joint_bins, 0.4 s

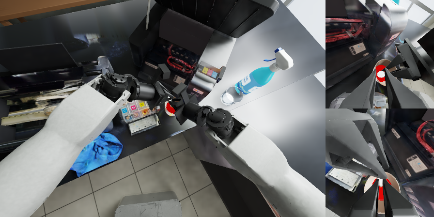R joints -69 -48 76 87 -73 -39 4, 760 -133 64, 57 50 -66, 65 -76 -1, 8. L joints 82 18 -91 -53 77 32 43, 777 -121 92, 8 -83 -56, -89 -31 33, 21. Torso joints -434. Base. Camera 598 -46 535, 28 -10 -96, -7 -99 8

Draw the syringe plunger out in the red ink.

128 128 128 128 128 128 128 0 128 128 128 128 128 128 129 0 128 128 128 128
